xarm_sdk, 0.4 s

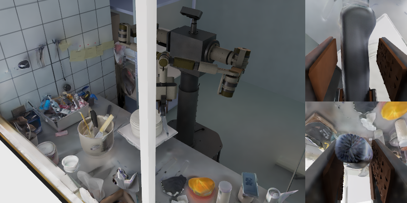R 525 173 400, 50 48 -72, -69 72 0, 27. L 565 212 402, 5 5 -100, 70 -72 0, 38. Camera 1584 1051 1366, -61 -55 -56, -67 74 0
right.set_servo_cartesian([524.6, 172.5, 400.2, 179.9, 43.7, -136.1])
right.set_gripper_position(270)
left.set_servo_cartesian([565.3, 211.8, 402.3, -179.9, -4.1, 44.3])
left.set_gripper_position(389)

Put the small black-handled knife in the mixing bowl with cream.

right.set_servo_cartesian([524.6, 172.7, 400.2, 180.0, 43.7, -136.1])
right.set_gripper_position(0)
left.set_servo_cartesian([565.8, 212.5, 407.3, -179.9, -4.1, 44.3])
left.set_gripper_position(526)
